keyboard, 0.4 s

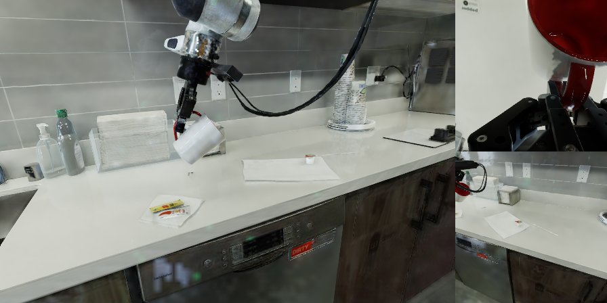R -127 120 594, -34 94 -8, 26 2 -96, 12. Camera 314, -1 31 95, 100 5 0

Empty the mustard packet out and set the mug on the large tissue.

> d98 f22 w47 i7 q2 l22 x12
